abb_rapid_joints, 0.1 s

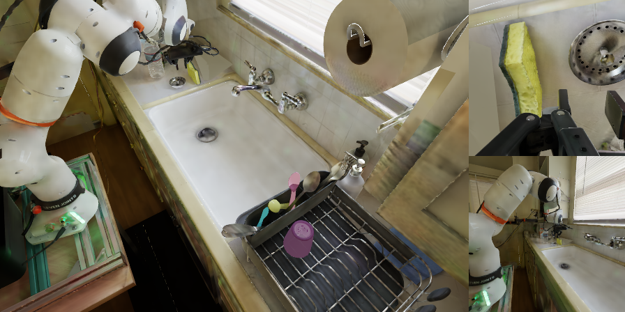R joints -11 41 51 -100 -28 138 -32, 580 421 279, 6 29 -95, -98 18 -1, 36. Camera 226 -662 934, 33 56 -76, 86 -51 0
MoveAbsJ [-10.7,40.7,50.9,-99.9,-27.9,138.3,-31.7], vmax, fine, tool0;
g_MoveTo 35.6;

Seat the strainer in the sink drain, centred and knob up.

MoveAbsJ [-15.5,35.1,52.7,-111.0,-26.3,144.9,-28.4], vmax, fine, tool0;
g_MoveTo 36.4;
